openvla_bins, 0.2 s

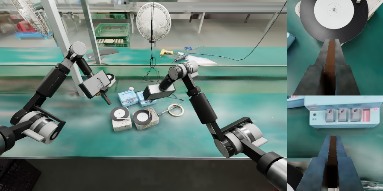R 42 30 793, -28 40 87, 92 -14 36, 0. L -192 38 752, 44 81 39, -51 58 -64, 0. Base. Head 0 43. Camera 637, 0 -74 -68

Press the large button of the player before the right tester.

135 148 104 130 143 124 0 128 128 128 128 128 128 1 128 128 128 128 128
